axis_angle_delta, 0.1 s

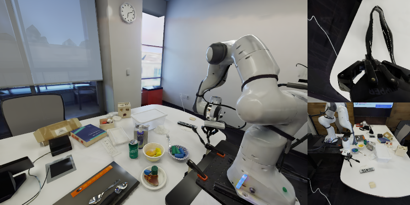R 313 -378 69, 0 -3 -100, 88 48 -1, 8. Camera -1 556 657, 68 -65 -34, -68 -73 4

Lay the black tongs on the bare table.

position: -1.4 -3.0 -1.2; rotation: 0.18 0.04 -0.98 7.7; gripper: 0.0
